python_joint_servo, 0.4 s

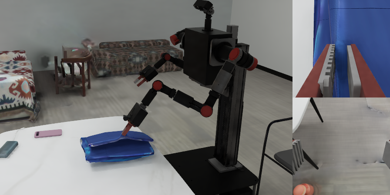R joints 67 -78 -65 -136 29 64 -8, 318 -411 172, 80 -2 -61, -2 -100 1, 70. L joints -118 -89 122 -90 5 82 -20, 625 302 153, 62 1 -79, -15 -98 -14, 10. Camera 1029 1741 888, -32 -88 -34, -94 34 0
right.servo_j([1.161, -1.367, -1.131, -2.371, 0.507, 1.124, -0.145])
right.gripper.move(0.070)
left.servo_j([-2.067, -1.558, 2.134, -1.577, 0.090, 1.435, -0.357])
left.gripper.move(0.010)

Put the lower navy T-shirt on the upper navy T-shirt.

left.servo_j([-1.990, -1.479, 2.001, -1.475, -0.081, 1.187, -0.290])
left.gripper.move(0.000)
